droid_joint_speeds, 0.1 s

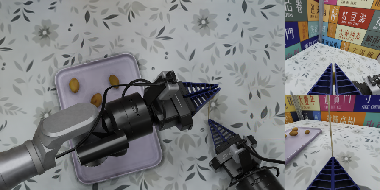R joints 12 -27 24 -88 13 -23 -63, 352 -147 43, 85 50 -17, 50 -86 0, 2. L joints -44 40 -61 -98 -8 -6 25, 387 -131 230, 34 -94 -7, -92 -34 17, 7. Camera 134 28 1151, 26 -1 -97, -3 -100 0

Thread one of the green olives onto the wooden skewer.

[-0.01, -0.09, 0.05, -0.09, -0.01, 0.11, 0.09, 1.00, 0.02, -0.03, 0.00, 0.04, -0.01, -0.02, 0.01, 0.94]
